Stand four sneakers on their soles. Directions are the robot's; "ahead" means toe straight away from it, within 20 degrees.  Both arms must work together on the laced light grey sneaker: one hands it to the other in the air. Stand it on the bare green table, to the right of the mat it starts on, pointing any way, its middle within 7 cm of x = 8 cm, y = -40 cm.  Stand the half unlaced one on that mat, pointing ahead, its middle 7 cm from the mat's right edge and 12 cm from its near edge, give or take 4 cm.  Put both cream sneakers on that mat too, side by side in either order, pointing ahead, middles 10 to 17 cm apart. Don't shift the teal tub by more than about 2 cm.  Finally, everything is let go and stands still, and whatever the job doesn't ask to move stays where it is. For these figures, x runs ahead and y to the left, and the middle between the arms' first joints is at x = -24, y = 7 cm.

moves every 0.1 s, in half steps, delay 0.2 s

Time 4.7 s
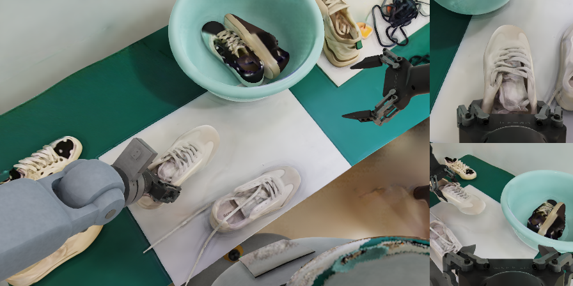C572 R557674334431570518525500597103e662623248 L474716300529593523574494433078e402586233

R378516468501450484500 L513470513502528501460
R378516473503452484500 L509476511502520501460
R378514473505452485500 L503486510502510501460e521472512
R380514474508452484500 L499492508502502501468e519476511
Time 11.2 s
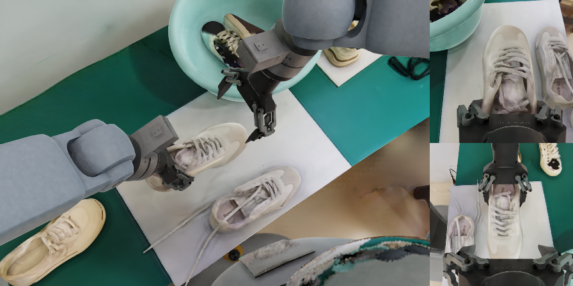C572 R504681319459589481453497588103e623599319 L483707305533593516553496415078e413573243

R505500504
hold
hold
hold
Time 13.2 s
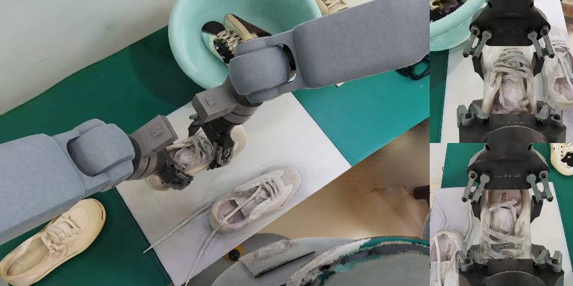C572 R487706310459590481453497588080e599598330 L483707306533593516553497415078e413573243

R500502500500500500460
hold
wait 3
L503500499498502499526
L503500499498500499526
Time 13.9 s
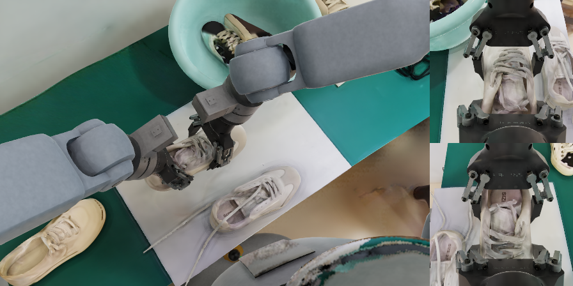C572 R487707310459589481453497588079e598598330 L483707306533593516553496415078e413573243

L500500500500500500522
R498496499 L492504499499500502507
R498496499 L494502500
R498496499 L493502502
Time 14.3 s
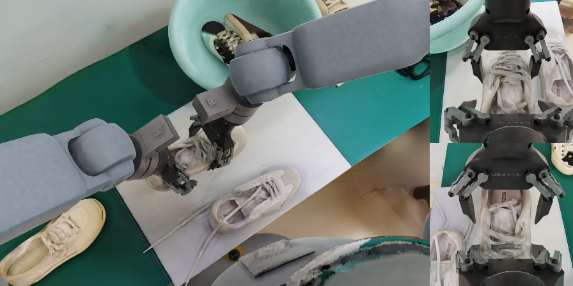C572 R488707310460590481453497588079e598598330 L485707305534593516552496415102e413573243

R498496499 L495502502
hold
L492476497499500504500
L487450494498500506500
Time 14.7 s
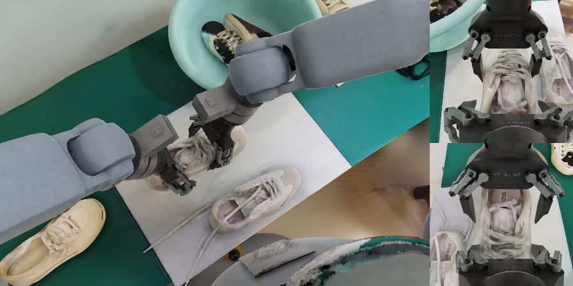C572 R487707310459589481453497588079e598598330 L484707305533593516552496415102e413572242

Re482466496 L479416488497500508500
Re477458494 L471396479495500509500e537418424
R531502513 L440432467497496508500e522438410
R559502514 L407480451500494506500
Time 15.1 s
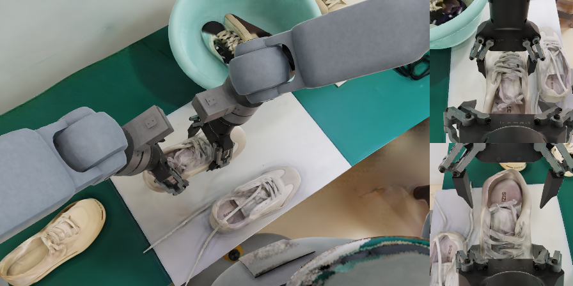C572 R487706310459589481453497588079e598595329 L480695303529595513553495415102e415565234

R595502518500504500490 L400516434498490499500
R616498521500506500490e598468449 L405526438501490498500
R628500521498506499490e606472437 L406534436498492499500e485512421
R626498522500504500490 L407532438498492499500e491512427
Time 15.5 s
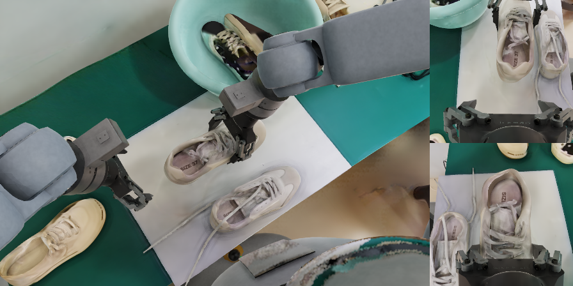C572 R502707314459590483454496589079e610593324 L460691293525596514557497418102e414560214

R624498526497506501490 L402534441500490500500
R622498527497506503490 L401536445501490498500
R619498535 L401536445501490498500
R618498538 L397538448500490500500e492526444
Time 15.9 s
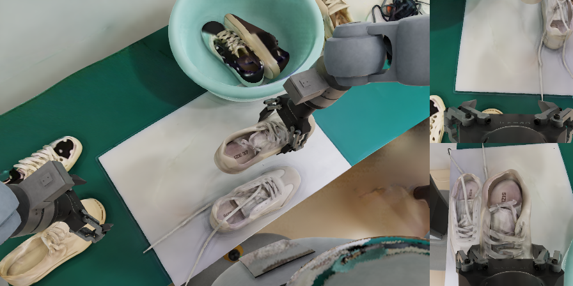C572 R529707320460590484456497590079e633593308 L440699280524596514561496421102e410565198

R616498544499504502490 L398540446500490500500e491528452
R615498546 L397540448503490499500
R610498550e552600416 L396540445500490500500
R606500554 L396542445499490502500
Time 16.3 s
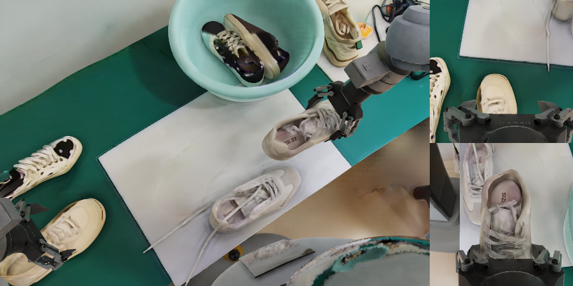C572 R556708328461591484457498590079e651605289 L419707268524596516566496425102e409569188

R610502555 L414536456500492500500
R611502553501500503490 L430530463500492500500
R605508557e503522486 L462516483
R597520555 L487506494
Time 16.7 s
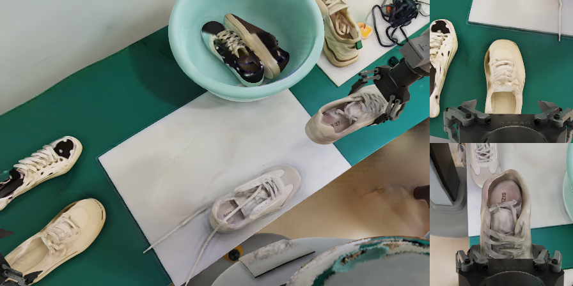C572 R585709339461591484458498591079e658620276 L399715257523596518570496429102e408572186

R579548542
R559570531
R536584512
R521586505
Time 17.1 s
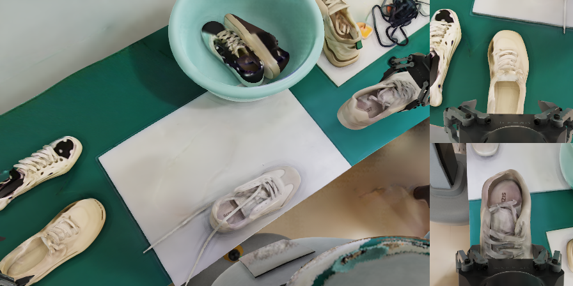C572 R602718349460590486458496591079e657618279 L398716256522596517571496430102e407573186

R509568499
R504552495
R497524497497500501525
R494504498499500502525
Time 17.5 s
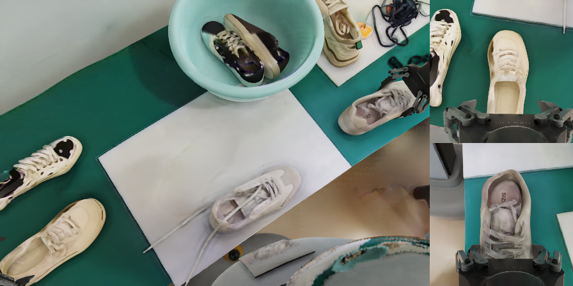C572 R606732350460591485458496591079e652608290 L398716256523596518571496430102e407573186

R494498500499500502521e501502498
R492496499501500504506
R489496501
R491498497
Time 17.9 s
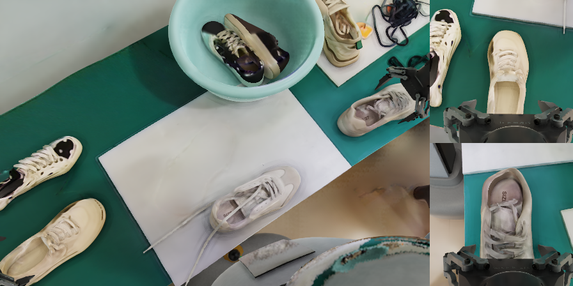C572 R606734350461591485459497591103e650608292 L398716256523596518571496430102e407573186

R490496503
R496498501
hold
hold
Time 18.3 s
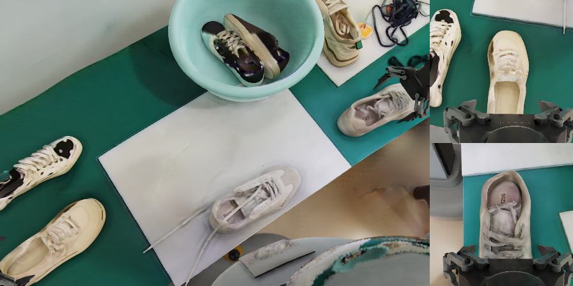C572 R605734350460590485459496591103e651608291 L398716256523596518571496430102e407573186

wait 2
R505472504502500494500
R513446506503500491500
R501410511508498488500
R497386508512498485500
R441402486513498494500
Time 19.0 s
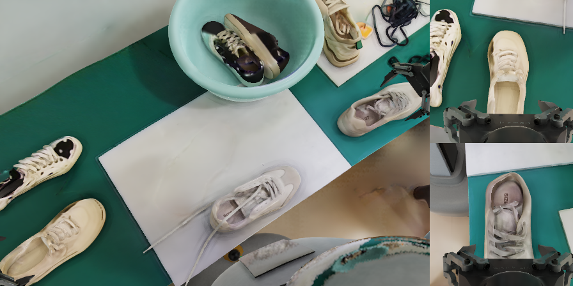C572 R610725349469594485458500591103e655615283 L398716256523596518571496430102e407573186

R405432457510498497500
R391458431505494498500e507510475
R389470428505494498500e505486491
R395484419501494496500
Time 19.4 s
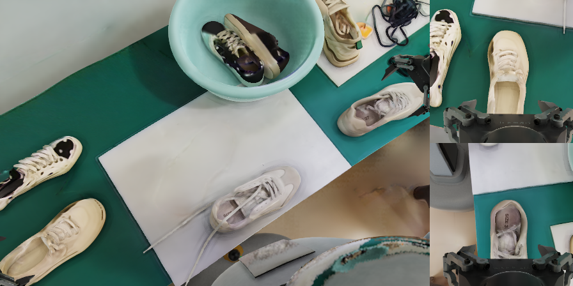C572 R598711344473596491459497591103e659628271 L398716256523596518571496430102e407573186

R395486419501492496500
R394492421502492494500
R393500419501494496500
R397506418501494496500
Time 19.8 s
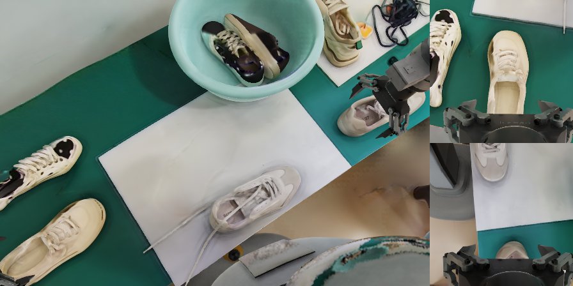C572 R573707327476597493457496590103e658621275 L398716256523596518571496430102e407573186

R400510417502494494500
R404514416500492494500
R407520415500492494500e394400629
R405522419502494494500e337366636
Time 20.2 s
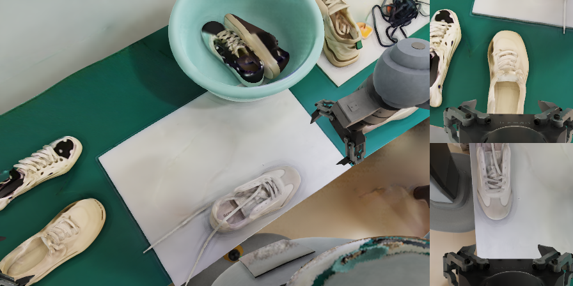C572 R551708312478597494455495589103e646603294 L398716256523596518571496430102e407573186

R407522419502494494500
R430520438503494492500e321420591
R444518447500492494500e355460560
R469510474
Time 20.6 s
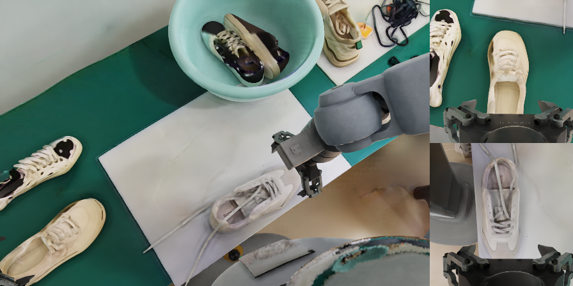C572 R533712299480598495454495589103e621584315 L398716256523596518571496430102e407573186

R490504492
hold
hold
hold
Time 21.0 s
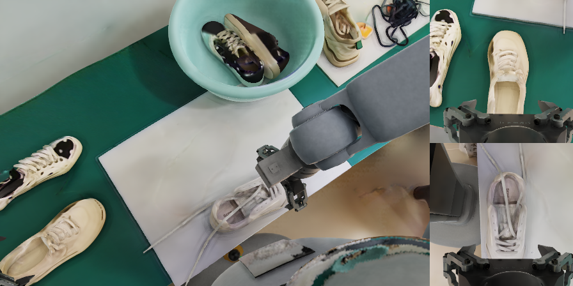C572 R528714293482598495451496587103e604580322 L398716256523596518571496430102e407573186

R484516492500502500500
R470530483
R466546476500502500500e412522533
R464556477e398522533
R480560485
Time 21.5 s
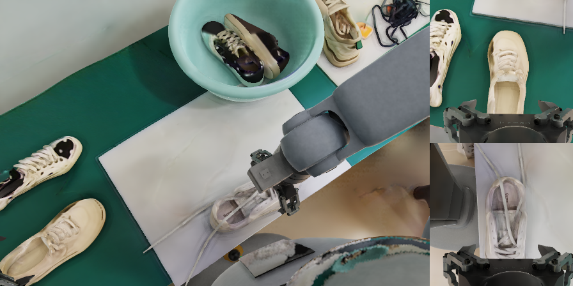C572 R523718291482598495453496588103e598584325 L398716256523596518571496430102e407573186

R488558492
R493552496e437518510
R495548496e430504506
R501526503
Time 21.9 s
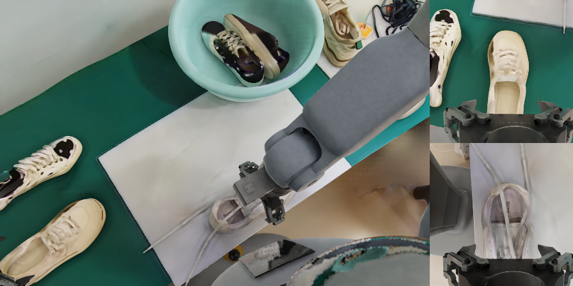C572 R518731288481598495453496588103e582590330 L398716256523596518571496430102e407573186

R504508501
hold
hold
R502502501500502500460
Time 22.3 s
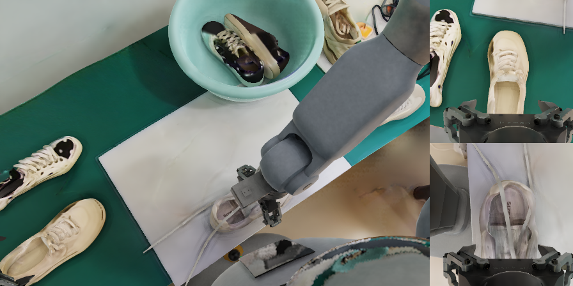C572 R518734288482598495453496588103e576591331 L398716256523596518571496430102e407573186

R502500501500502500460
R500500500500500500460
R501500498500500500460
R500500500500500500460
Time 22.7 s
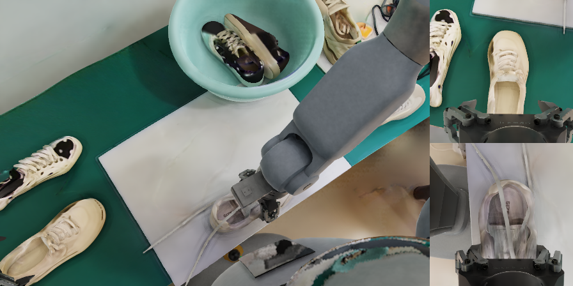C572 R518734288482598496453495588080e576591331 L398716256523596518571496430102e407573186

R500500500500500500460
R500500500500500500460
R500484500
R500466500
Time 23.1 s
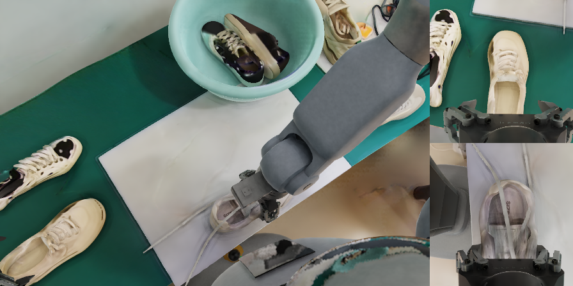C572 R518734288482598495453496588078e576589330 L398716256523596518571496430102e407573186

R497450501e490428473
R496442501e483414464
R499464504
R500490500
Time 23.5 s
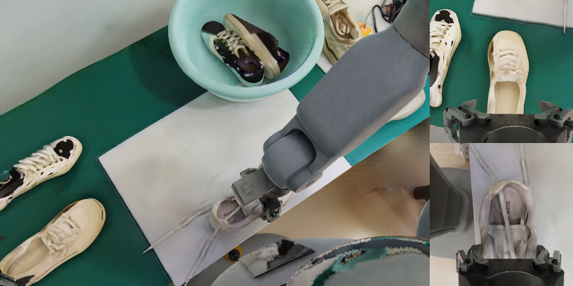C572 R519727288482598495454496589078e576583328 L398716256523596518571496430102e407573186

hold
hold
hold
hold
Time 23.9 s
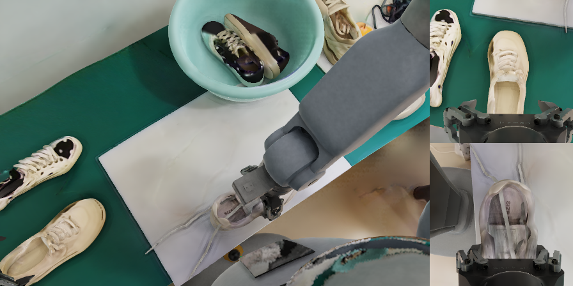C572 R519724288482598496454496588078e575578325 L398716256523596518571496430102e407573186

hold
hold
hold
hold
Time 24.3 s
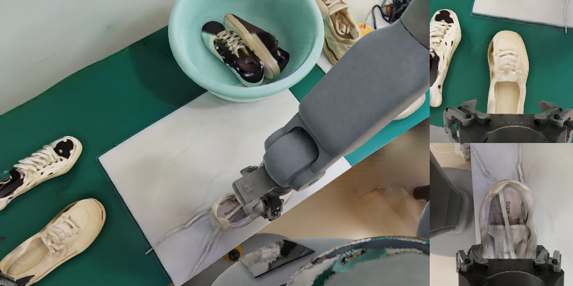C572 R519724288482598495453496588078e575578325 L398716256523596518571496430102e407573186

hold
hold
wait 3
R511498512500486500490
R523496525500470500490
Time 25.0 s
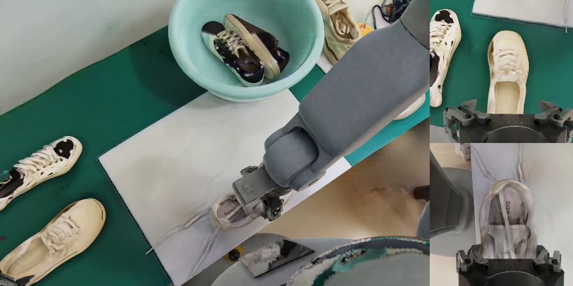C572 R519724288482598495453496588078e575577325 L398716256523596518571496430102e407573186

R539494547501456498490e503450472
R548494557503444499490e509450469
R556496566504440499490
R555496561501440498490
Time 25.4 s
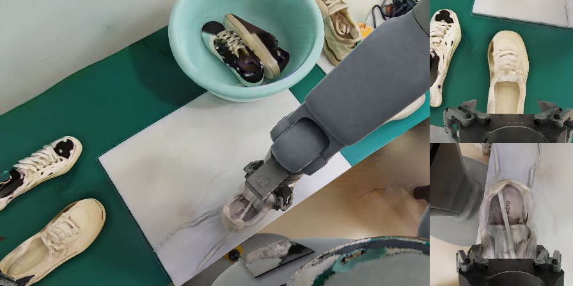C572 R524723291484598490430496572078e576571322 L398716256523596518571496430102e407573186

R556496566501440498490
R553498567503440499490e526488492
R556500566503440499490e530498498
R553502563502440501490
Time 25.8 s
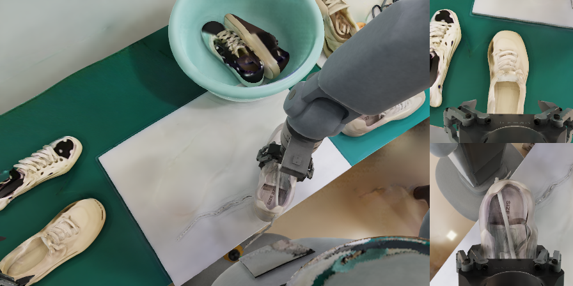C572 R535722300490598483405496531078e577564317 L398716256523596518571496430102e407573186

R554504563503440499490
R553506563503440499490
R546524556502448501490e524526517
R541544548502456501490e524544529
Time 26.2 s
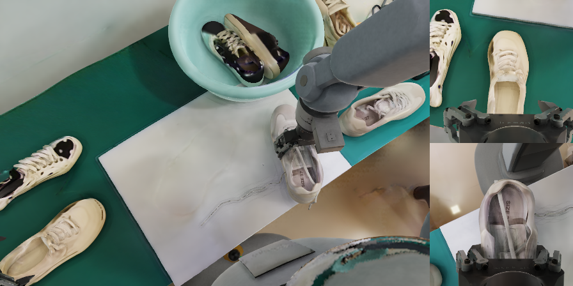C572 R547723310499598481401496483078e581565317 L398716256523596518571496430102e407573186

R524554523500478500490
R509552510
R502530505500498500524
R501510504500498500524
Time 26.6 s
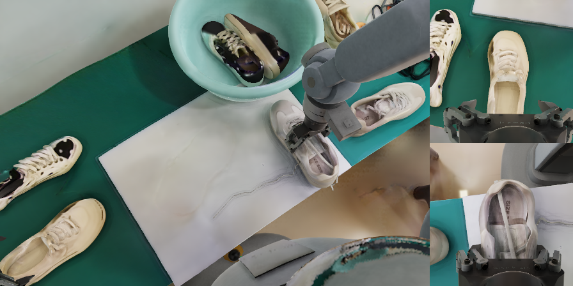C572 R554731316504598482409496459078e584571321 L398716256523596518571496430102e407573186

R499502504500500500520
R501502503501500498506
hold
hold
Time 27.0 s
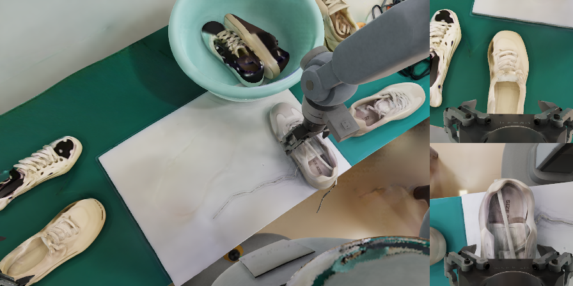C572 R554733317504598482409496459101e583573323 L398716256523596518571496430102e407573186

hold
hold
hold
hold
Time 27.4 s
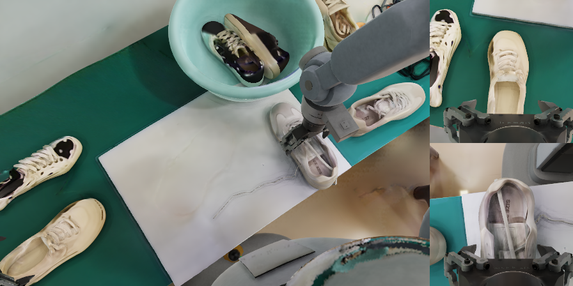C572 R554733317504598482409496458101e582574323 L398716256523596518571496430102e407573186

hold
hold
hold
hold
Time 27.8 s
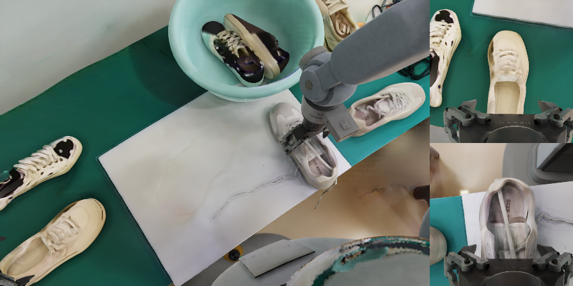C572 R554733317504598482409496458101e582574323 L398716256523596518571496430102e407573186

hold
hold
hold
hold
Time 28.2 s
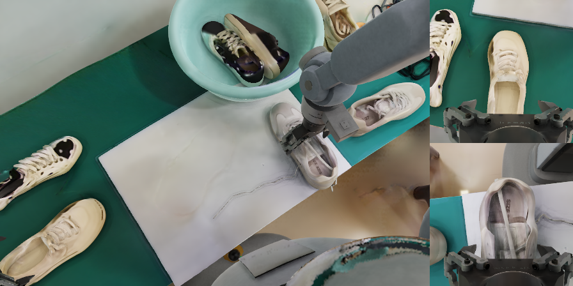C572 R554733317504598482409497458101e582574323 L398716256523596518571496430102e407573186

hold
hold
hold
hold
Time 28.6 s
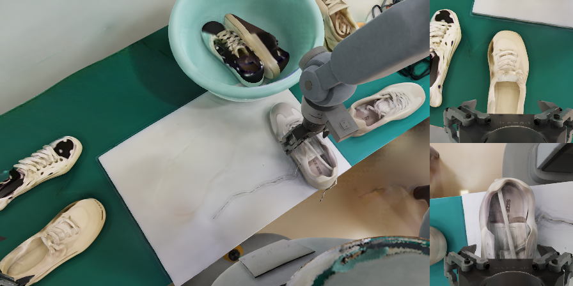C572 R554733317504598482409497458101e582574323 L398716256523596518571496430102e407573186

hold
hold
hold
hold
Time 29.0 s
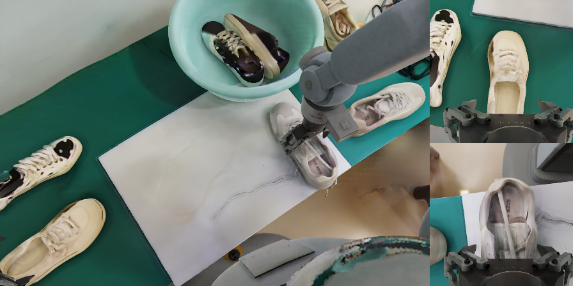C572 R554733317504598482409497458101e582574323 L398716256523596518571496430102e407573186

hold
hold
hold
hold
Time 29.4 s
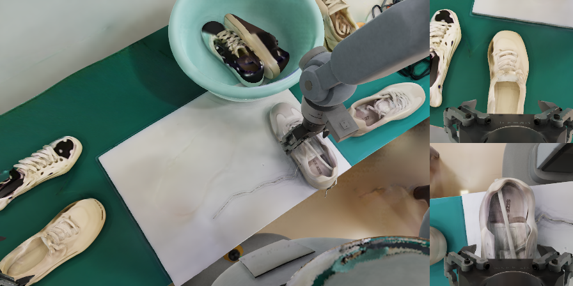C572 R554733317504598482409497458101e582574323 L398716256523596518571496430102e407573186

hold
hold
hold
hold
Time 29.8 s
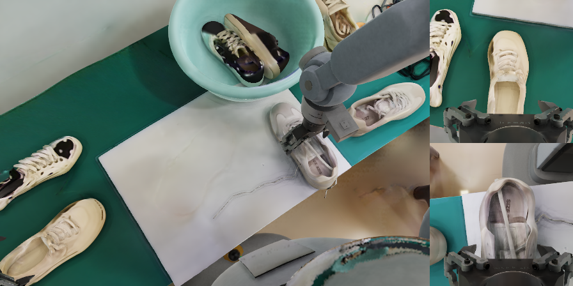C572 R554733317504598482409497458101e582574323 L398716256523596518571496430102e407573186

hold
R499476502 L512516508
R499452504 L521534518500502500500
R503418510501502503500 L531550519
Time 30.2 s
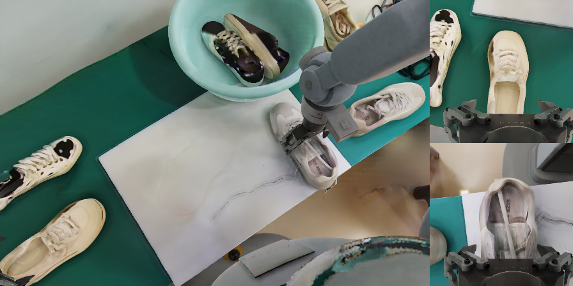C572 R554733317504598482409497458101e583572322 L398717257522596518571497430102e406574186

R509396510503504503500 L531556519
R527394520509512503500 L526554515
R547400523513518505500e595434410 L519550513
R551424518511516506500e591456419 L509546510
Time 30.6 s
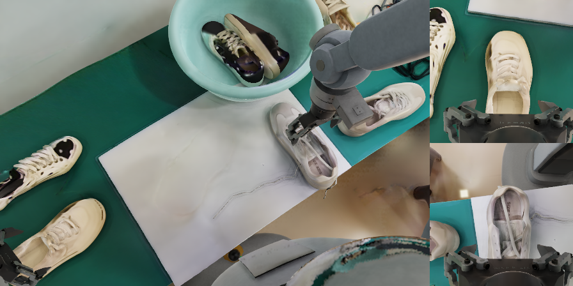C572 R556713320502599485408496462101e592559310 L404728261523596517570496429102e401585186

R542444512509514505500 L508540509
R523470506506508502500 L502522505
R506490500 L499506502
R501500496
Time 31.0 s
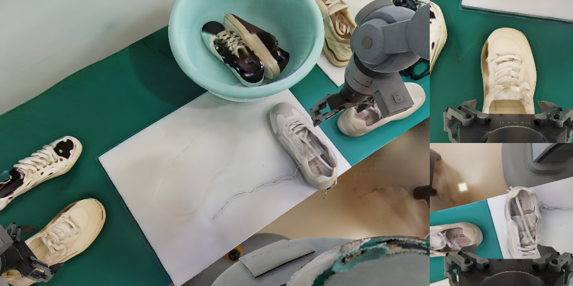C572 R564702324499600491405496471101e604551298 L405736263523596518570496429102e398594185

hold
hold
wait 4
L500500500500502500460
L500500500500502500460
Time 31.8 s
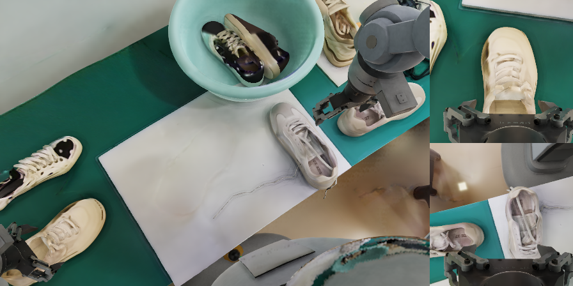C572 R565701324498600492404496471101e605550296 L405736263523596518570496429102e398595185

L502500501500500500460
L499500504502500501460
L499500504502500501460
L499500504502500501460
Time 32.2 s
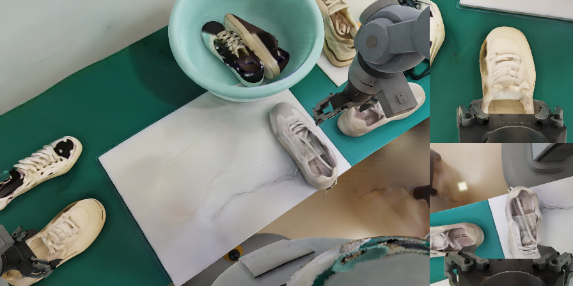C572 R565701324499600492404496471101e605550296 L405736262523596516570495429078e398595185

L499482504
L499464504
L501448504
L504444506
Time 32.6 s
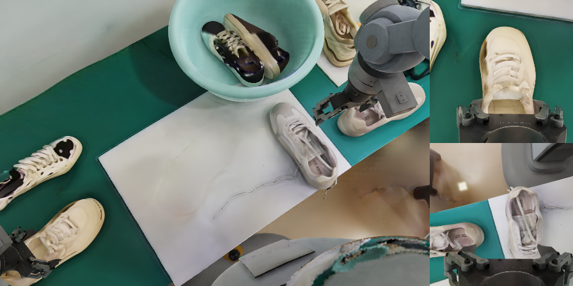C572 R565701324499600492404496471101e605550296 L405734262523596517570496429078e398593185

L505466504
L505488504
L506498500
L506496502
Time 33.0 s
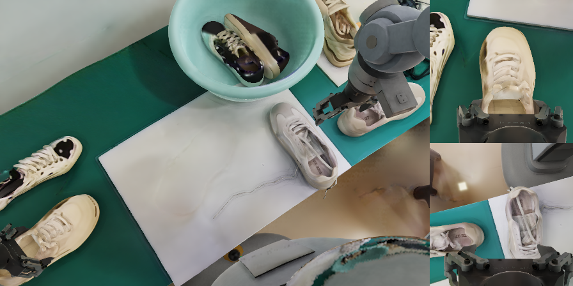C572 R565701324499600492404496471101e605550296 L404726263522596517570496429078e401585187

L504498501
hold
hold
hold
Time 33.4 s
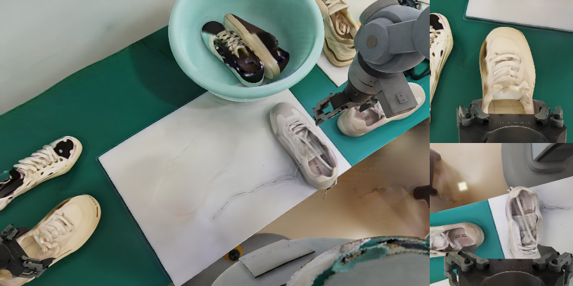C572 R565701324499600492404496471101e605550296 L405726263523596517570496429078e402584186

L502474501
L504448501
L538444524499484502490
L577454539500470500490
L614472550501468496490
L617488553501464498490
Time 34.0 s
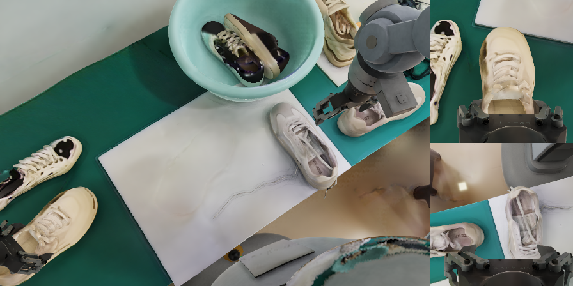C572 R565701324499600492404496471101e605550296 L409717265520596519577496436077e404579186

L625494554501464498490
L626496552501466498490
L625496554503466497490e463548582
L621500548501464498490e479482653
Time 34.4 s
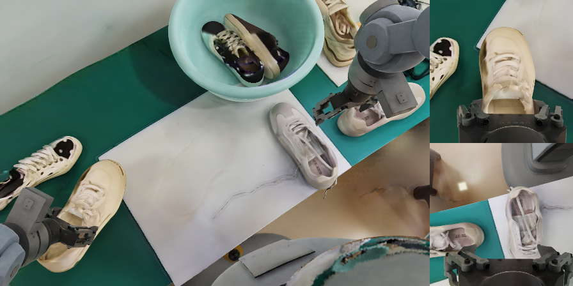C572 R565701324499600492404496471101e605550296 L430714277513596524592497462077e400588186

L620506544498466499490
L620508545498466499490
L620508545498466499490
L616508550500464500490
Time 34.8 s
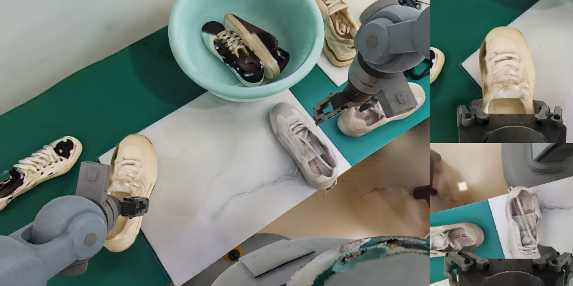C572 R565701324499600492404496471101e605550296 L457714289505596529600496495077e400589221

L612508556500464500490
L611506559500464500490
L590530552503470499490e558598615
L570556543503476499490e538624581
